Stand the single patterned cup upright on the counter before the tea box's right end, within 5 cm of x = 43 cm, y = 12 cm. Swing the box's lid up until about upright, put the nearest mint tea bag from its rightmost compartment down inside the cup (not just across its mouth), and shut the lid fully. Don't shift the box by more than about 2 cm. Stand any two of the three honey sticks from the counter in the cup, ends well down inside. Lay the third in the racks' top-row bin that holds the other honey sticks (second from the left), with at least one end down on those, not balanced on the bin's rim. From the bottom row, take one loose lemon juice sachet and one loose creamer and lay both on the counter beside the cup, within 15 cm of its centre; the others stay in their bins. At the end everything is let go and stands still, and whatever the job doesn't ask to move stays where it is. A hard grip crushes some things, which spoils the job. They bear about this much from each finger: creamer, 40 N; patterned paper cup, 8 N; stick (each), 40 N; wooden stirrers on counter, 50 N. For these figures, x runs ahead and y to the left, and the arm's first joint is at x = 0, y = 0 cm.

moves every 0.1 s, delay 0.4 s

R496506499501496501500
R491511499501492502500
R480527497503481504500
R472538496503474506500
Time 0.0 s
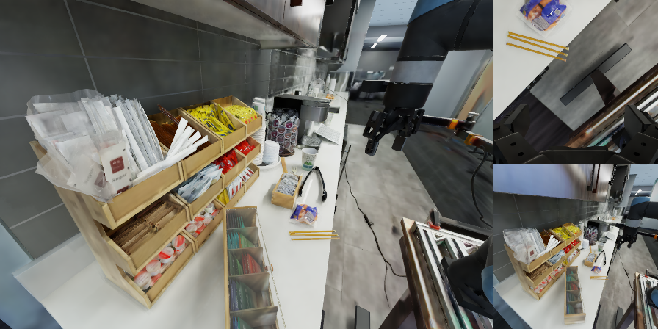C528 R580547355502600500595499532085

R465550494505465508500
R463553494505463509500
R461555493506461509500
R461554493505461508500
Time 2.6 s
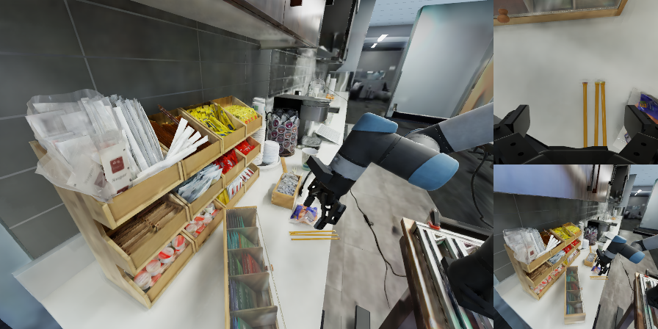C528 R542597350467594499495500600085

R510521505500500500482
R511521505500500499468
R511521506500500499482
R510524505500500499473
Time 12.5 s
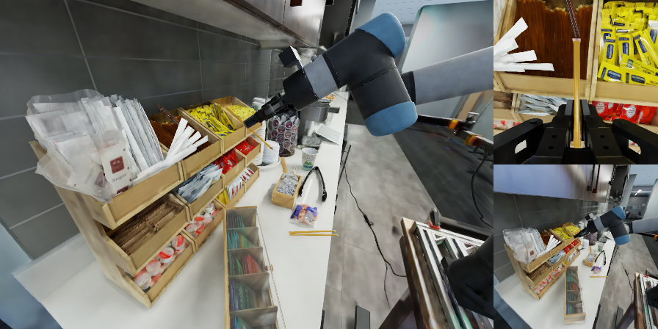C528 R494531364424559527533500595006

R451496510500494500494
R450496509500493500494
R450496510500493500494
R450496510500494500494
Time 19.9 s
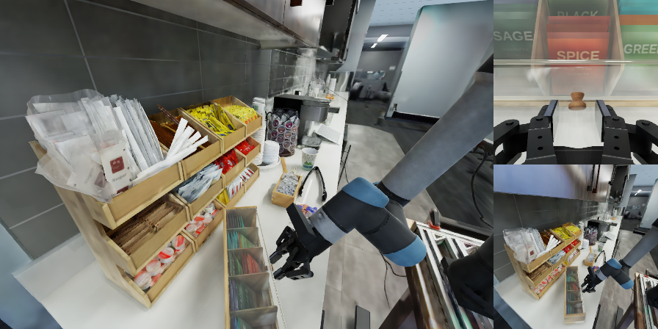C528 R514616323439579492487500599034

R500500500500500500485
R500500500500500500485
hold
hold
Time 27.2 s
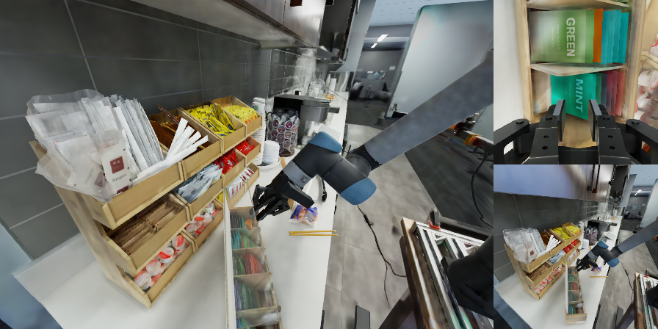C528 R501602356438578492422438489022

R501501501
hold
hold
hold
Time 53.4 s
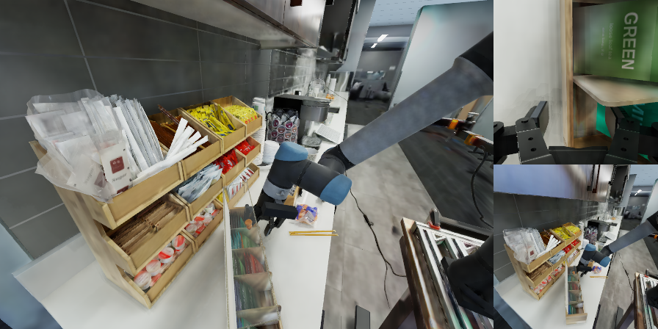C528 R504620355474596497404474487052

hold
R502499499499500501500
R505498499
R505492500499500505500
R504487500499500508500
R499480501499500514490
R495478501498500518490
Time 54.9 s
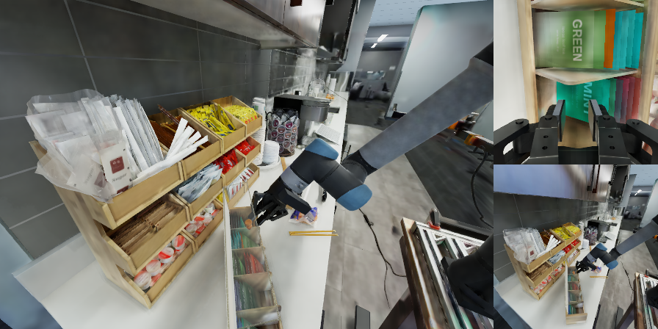C528 R500607355438578492422438489023

R501502500
R501502500
R501502500
hold
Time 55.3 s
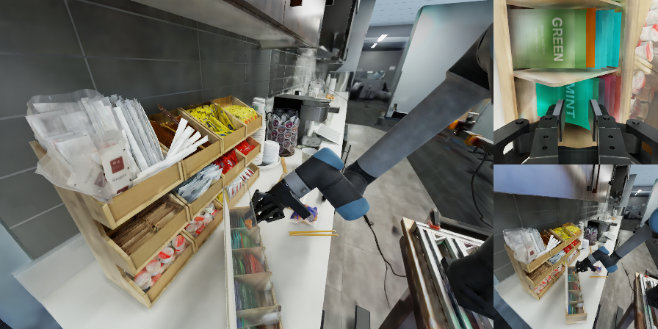C528 R498606355428569491432428491023

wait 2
R499502500500499501500
R497503500499499503500
R495505500499499505500
R495505500499500506500
R495504500500500504500
R496502500
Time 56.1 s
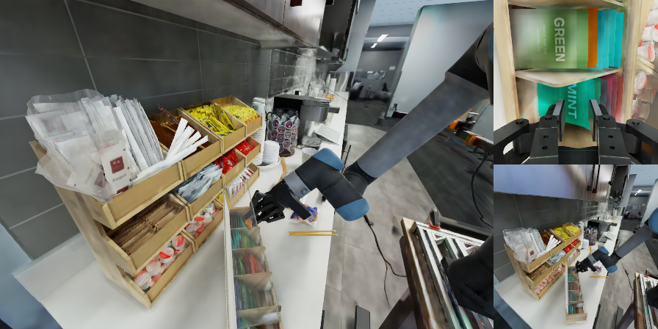C528 R498606355428569490432427491023

R496501500
R497502499
R498501499
hold
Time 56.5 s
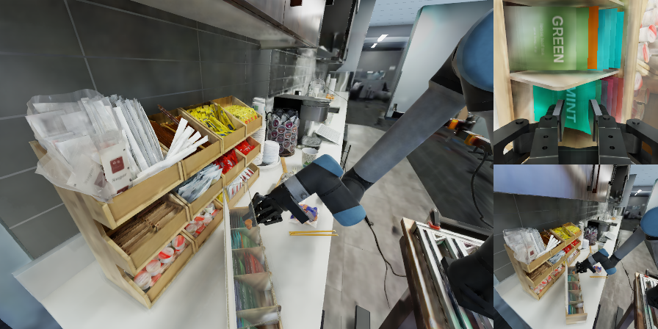C528 R496608355424564490436423491023

hold
hold
hold
R499500500
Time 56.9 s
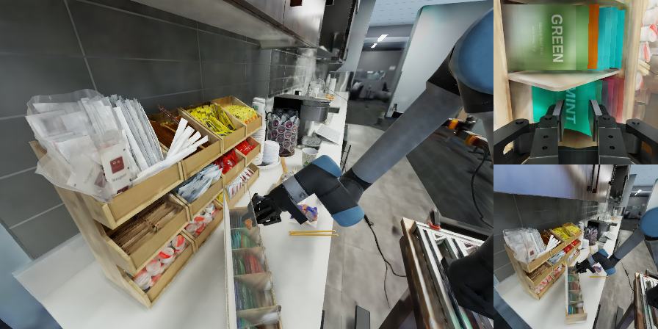C528 R495608355424564490436423491023

R499501500
R499502500
R499503499
R501503500
R502503500
R505502501
R506503501500500499500
R506503501500500497500
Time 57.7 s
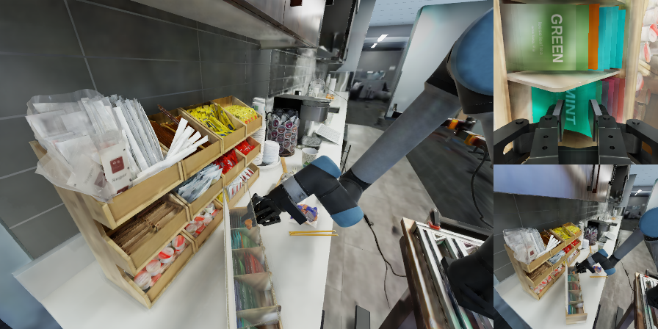C528 R495609355424564490436423491023

R505501501500500497500
R504500501
R502499501
hold
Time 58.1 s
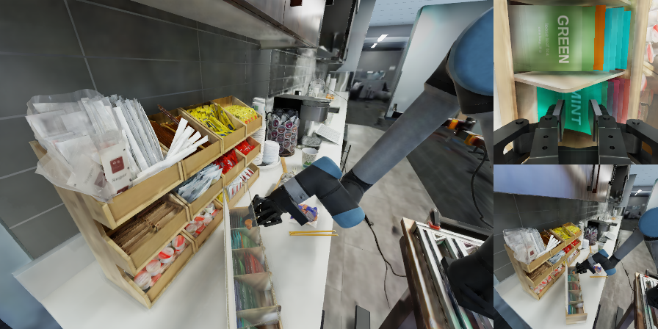C528 R496610355425565489436424491023

hold
hold
hold
hold
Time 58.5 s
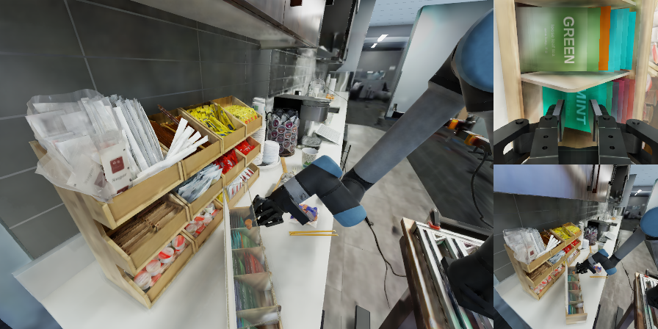C528 R497610355426566489434425491023

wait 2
R500497500
R500494500500500501500
R497492499500500502500
R495493499500500503500
R494497499
R495501499
R495503499
R495504499
R496504499
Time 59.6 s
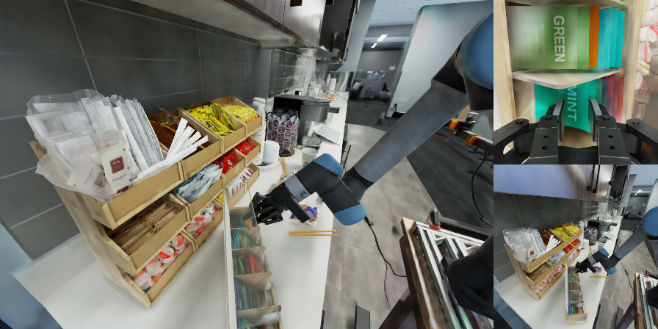C528 R496607355424565490436424491023

R497504498
R498502498
R498502498
R499502499
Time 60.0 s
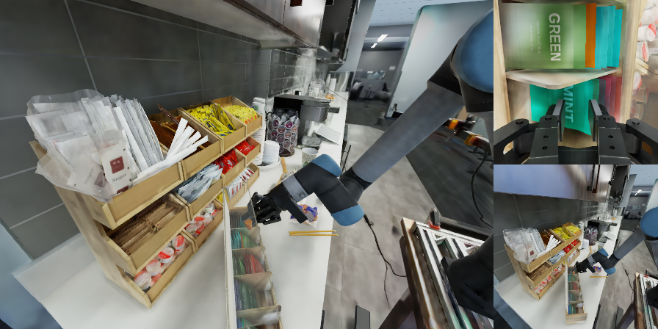C528 R495608355424564490436423491023

R499502499
hold
hold
hold
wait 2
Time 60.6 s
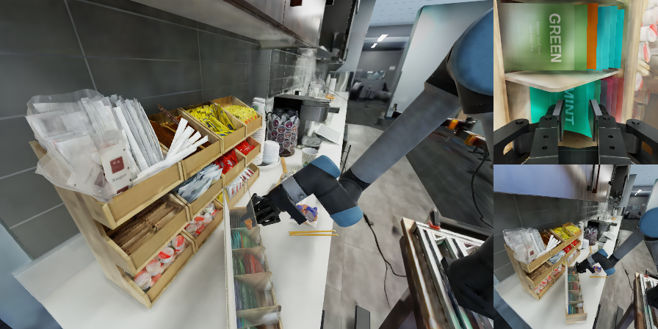C528 R495609355424564490436423491023

hold
R501501500
hold
R502502500
R502501500
R503501500
R503501501
R503500501
R503500501
R503500501
R502499501
R501499501
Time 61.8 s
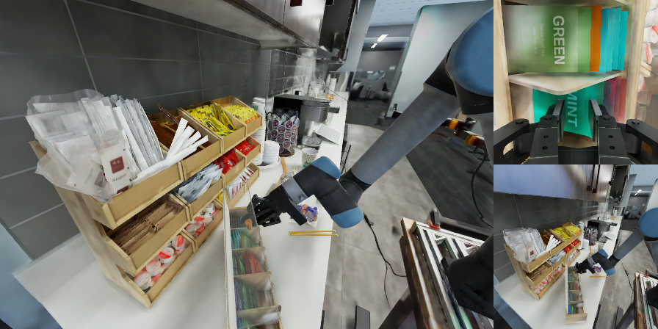C528 R495609354424564489436423491023

R501499501
R501500501
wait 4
R502499501500500497500
R503498501501500493500
R505498501501500489500
R504498500502500488500
R505497500502500487500
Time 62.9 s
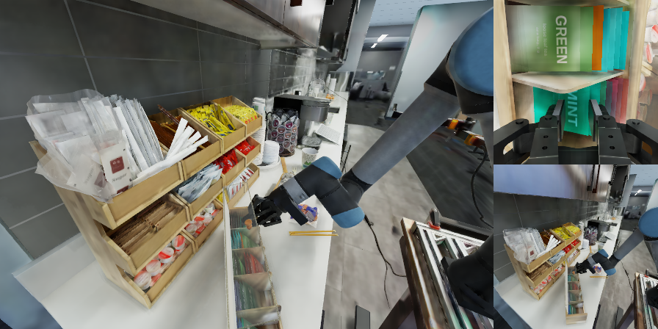C528 R496609355424565489436424491023

R504497499503500487500
R504497499502500487500
R504498499502499487500
R505499500502499487500
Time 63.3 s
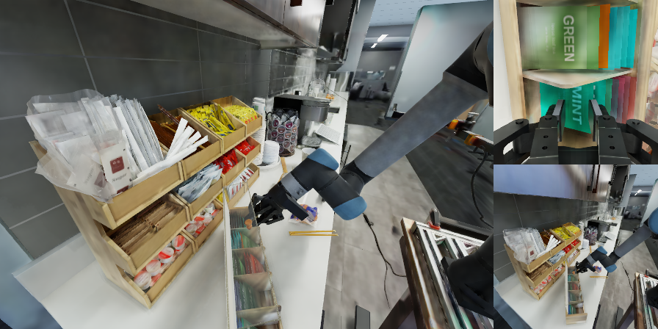C528 R498609355434574490426433491023

R505499500502499487500
R504500500502500488500
R503500500502500490500
R500499499502500494500
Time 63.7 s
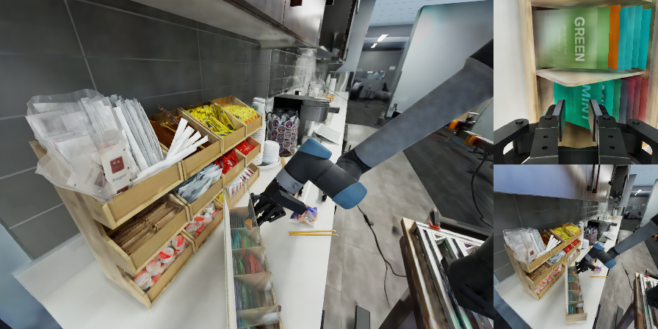C528 R500609355447585492416447489023

R499498499
R497498499
R498498499
R498498499
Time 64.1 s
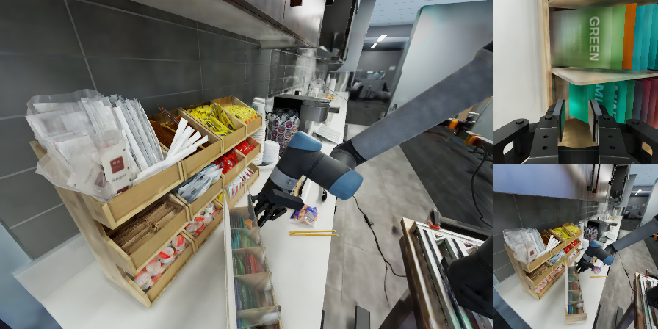C528 R502610356460592494409460488023

R498499499
hold
hold
hold
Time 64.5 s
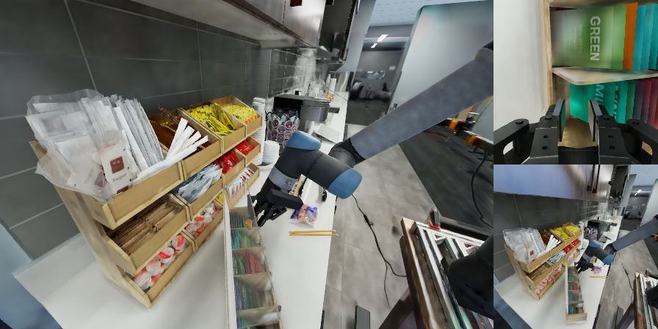C528 R502610356462592495409461488023

hold
R499499500499500505500
R498497500498500509500
R497495500497500517500
R496494501497500522500
R494497500497500525500
R492500500497500525500
R492504499497500519500
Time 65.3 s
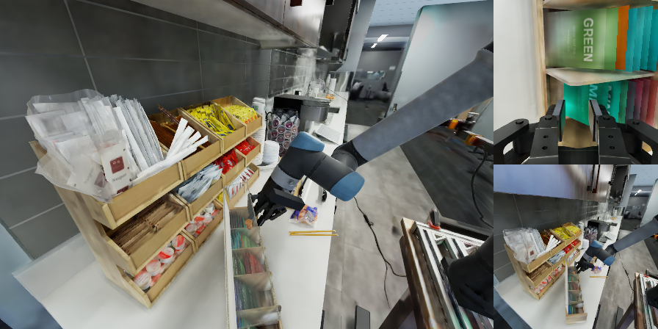C528 R501608355454589494412454488023

R494505500497500514500
R495505500498500506500
R497505501
R497505500
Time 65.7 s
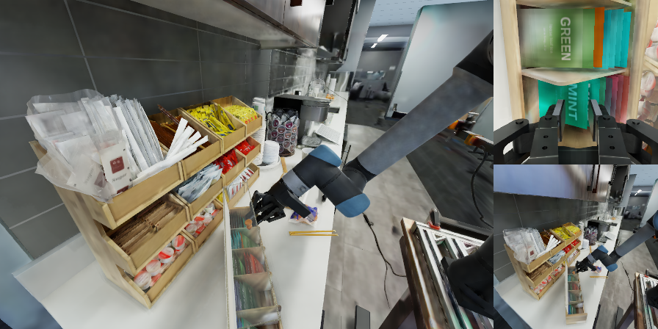C528 R498607355430571491430429490023

R497506500
R497505500
R498504500
R501503500
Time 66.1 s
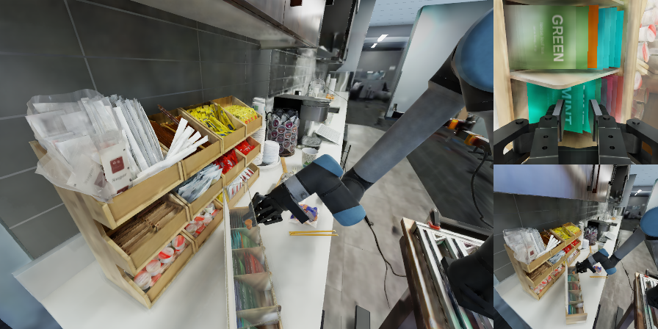C528 R496608355424564489437423491023

R503503500500500498500
R506502501501500495500
R507501501501500492500
R508500501501500492500
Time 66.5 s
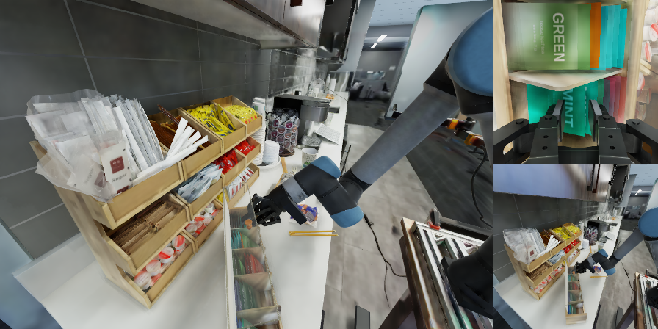C528 R495609355424564489436423491023

R507499501501500493500
R507499501501500495500
R506499501501500495500
R504499500
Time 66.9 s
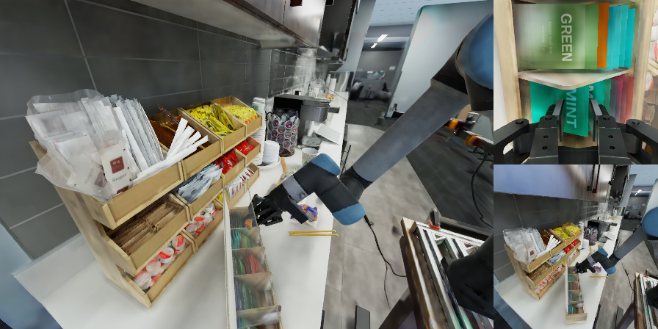C528 R497610355428569490432428491023

R502499500
hold
hold
hold
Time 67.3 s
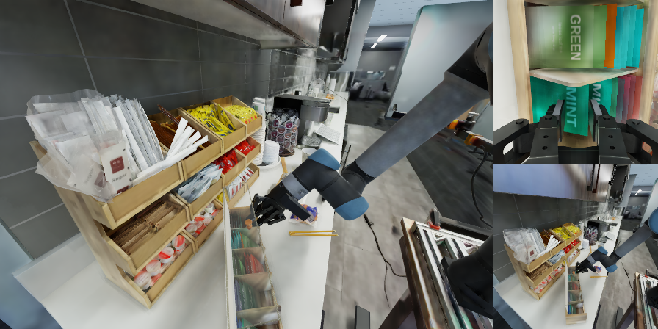C528 R499610356433574491427433490023

hold
R506502499501500496507
R512505499501500492507
R519509500502499485511
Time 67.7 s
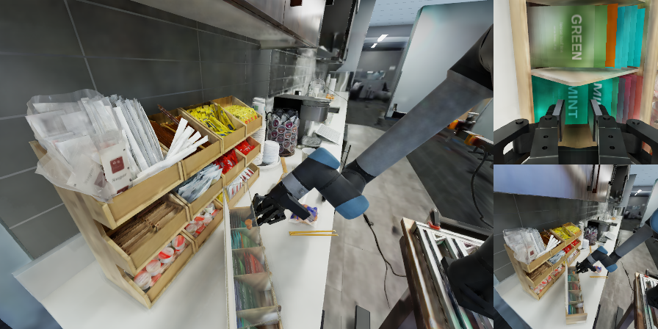C528 R499610356434574491426433490023

R522512500502499481500
R520513501503500476522
R516513501504500474518
R510512502504500474518
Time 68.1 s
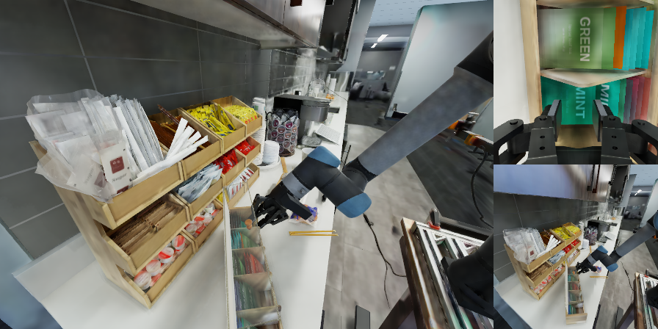C528 R502611355439579492422438490030

R508512501504500476505
R504512501503500480500
R502512500502500484500
R499510501501500490500
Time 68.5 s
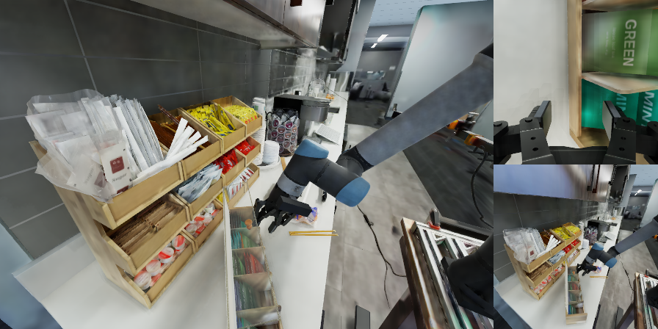C528 R509616356465593495407464487049

R499509500501500495500
R497506500500500500500
R496503499500500503500
R493501499499500505500
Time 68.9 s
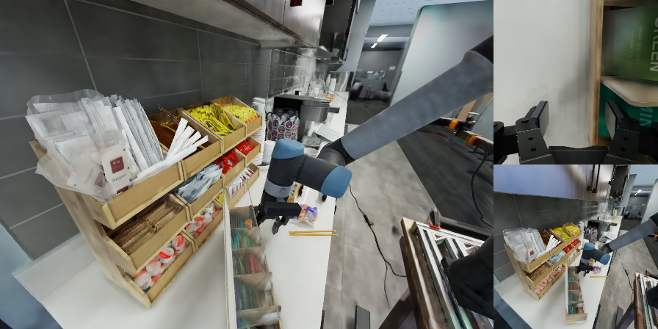C528 R511619356488599498402488486052

R493501499499500506500
R492500500499500506500
R492500500499501506500
R492500500499501506500
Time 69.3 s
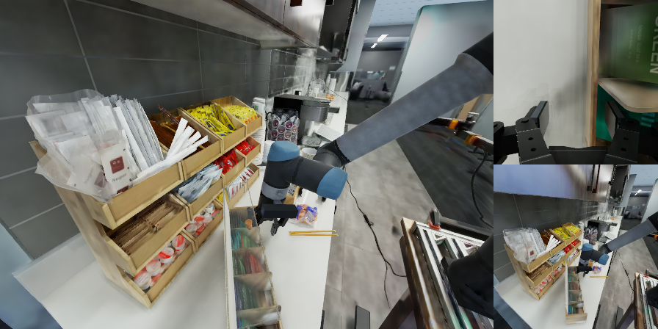C528 R509621356488599498402488486052

R492500500498501506500
R494500500499500505500
R495499500499500504500
R497500500500500503500
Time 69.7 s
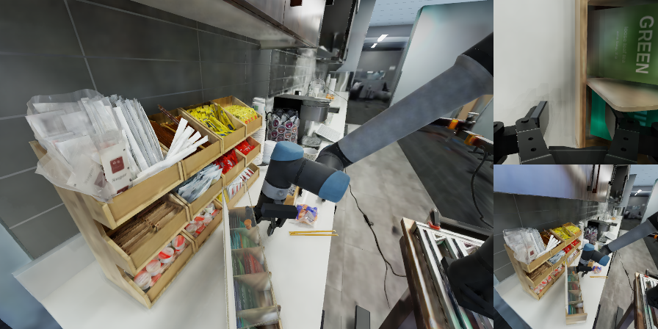C528 R506620355480598498403480486052

R498500501
hold
hold
hold
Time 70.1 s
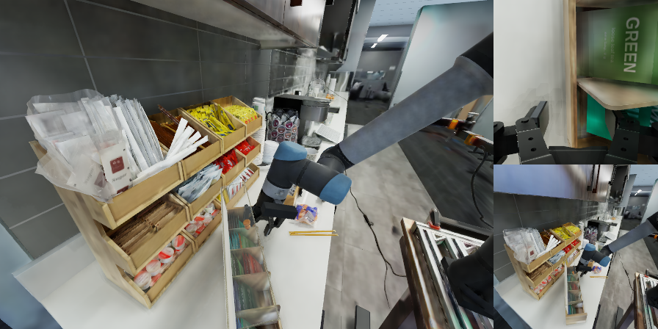C528 R504619355474597496404474486052

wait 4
R502500499498503500500
R504500498496506499500
R508502496494511497500
R510502495492515496500
R508503494491518495500
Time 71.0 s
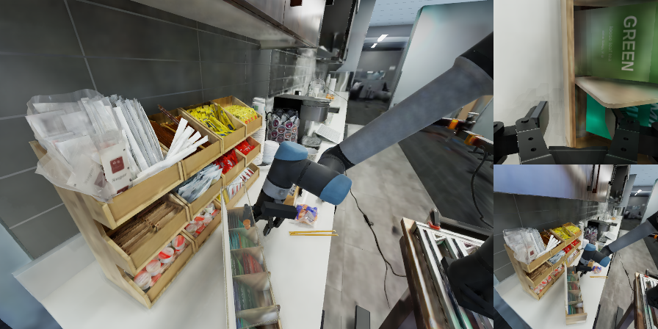C528 R504619355473596496405473487052

R506504493491518496500
R503503494494514497500
R503503495496511498500
R501501497498505499500
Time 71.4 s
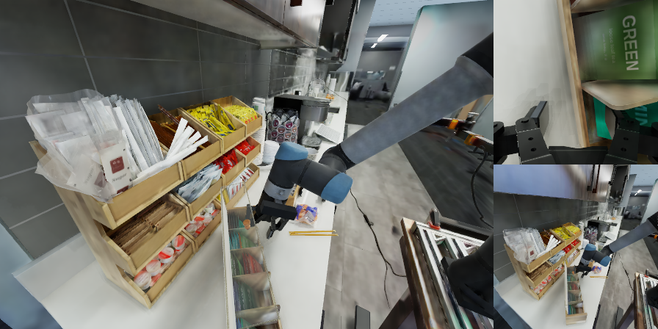C528 R506620354476597492403476503052

R500500498
R498499498
R497498498
R496498498
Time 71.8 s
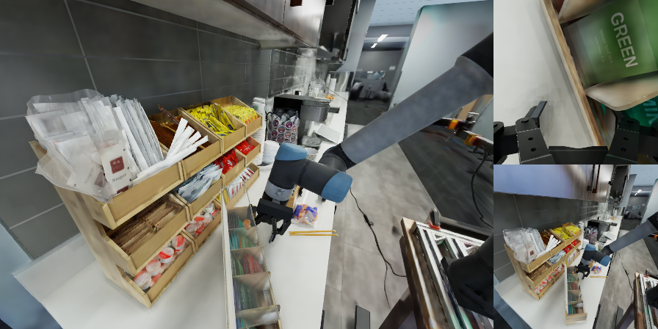C528 R507621352478597489404480521052

R496498498
R496498498
R496498498
R496498498
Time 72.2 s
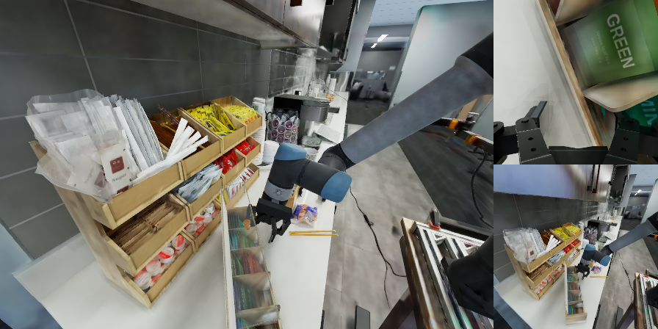C528 R507621352478597489404480522052

R497499498
R498499498
R499500498
R499500498
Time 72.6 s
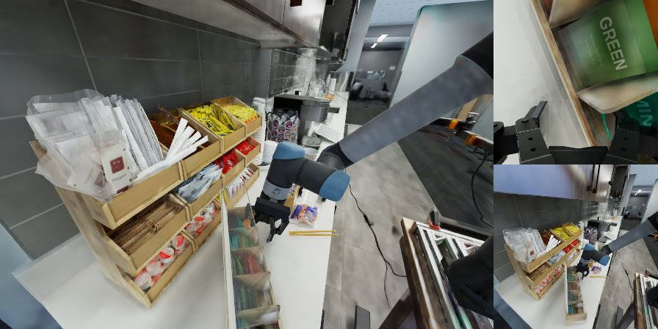C528 R506620352477597489404480522052

hold
hold
hold
hold
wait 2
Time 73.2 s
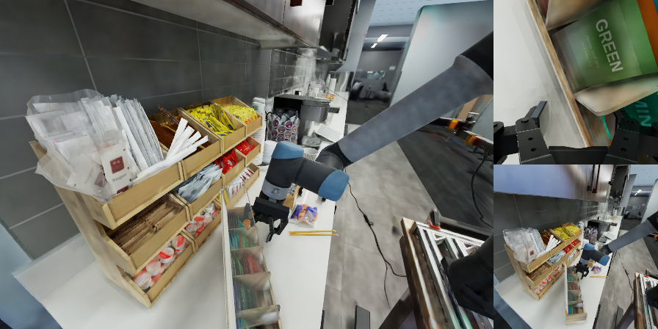C528 R505620351478597489404480522052

R502501500
R505502501
R506504501499500498500
R505504501
R501502501
R499500501
R497498502
R497498501
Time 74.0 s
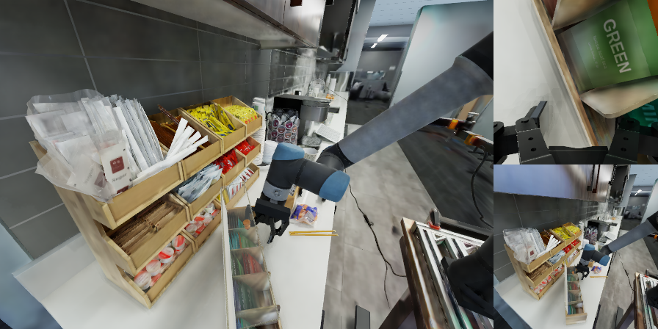C528 R506621351479597488404482521052

R497498500501500501500
R497498500
R497498500
R497498500
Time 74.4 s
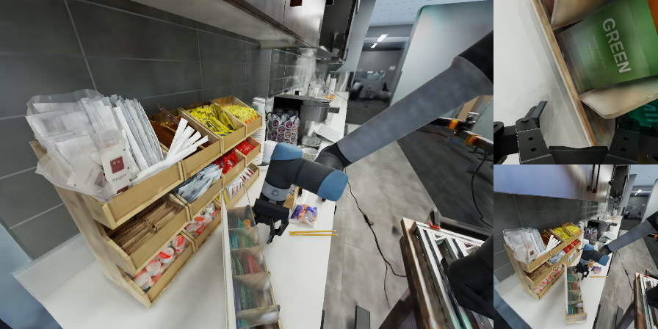C528 R506621351479597488404482522052

R498499500
hold
hold
hold
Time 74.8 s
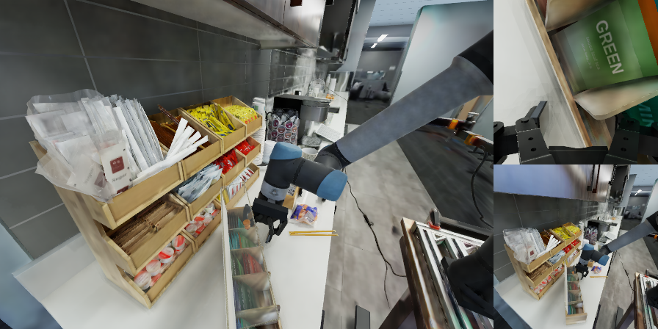C528 R505620351479597488404482521052

hold
R499499500500501501500
hold
R498498500500501504500
R498497500501501505500
R498497500501501506500
R498496500501501504500
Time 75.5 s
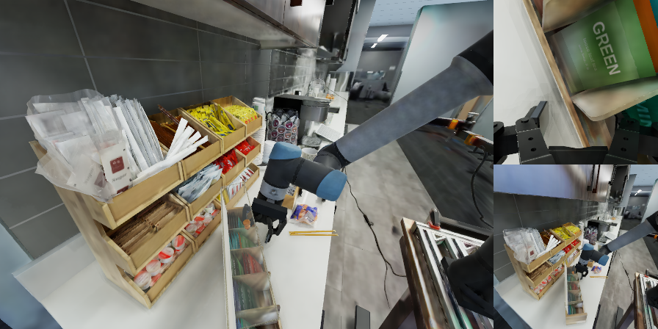C528 R504620351478597489404481522052

R499497500
R499497500
hold
hold
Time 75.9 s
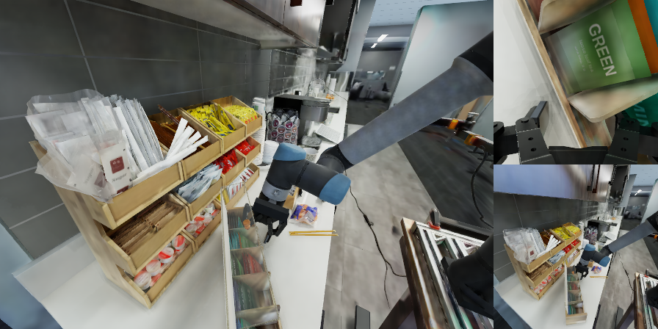C528 R503620351473596490406476523052

hold
hold
hold
hold
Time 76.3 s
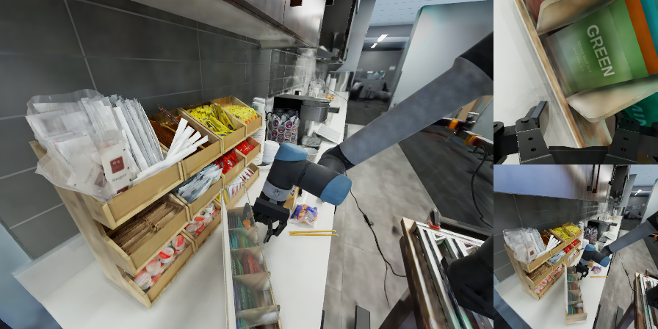C528 R503619351472596490406475523052

R501499503502496501500
R502498505504492502500
R502494509508485503500
R502492511509482504500
R500485513510480510500
R497480512508480516500
R491475508505487523478
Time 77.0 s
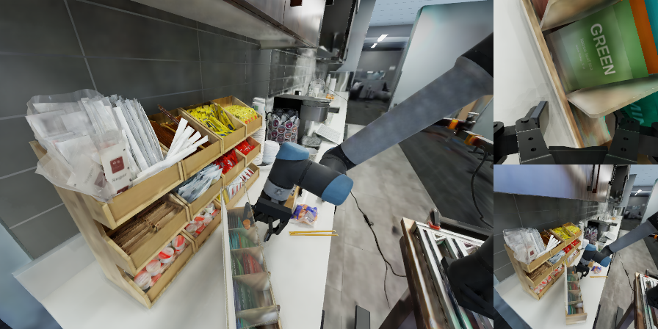C528 R503619352471595491405472516052

R487475503500493526478
R484481500497499528471
R482487499496499527486
R485496499497500521493
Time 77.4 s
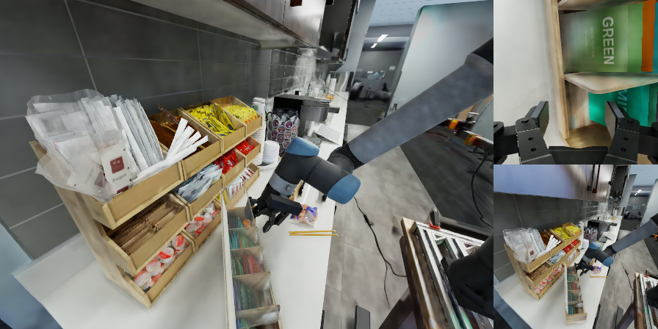C528 R503613355459591493410458490052

R488501499497500516500
R494504499498501508500
R498504500499500503500
R501503501
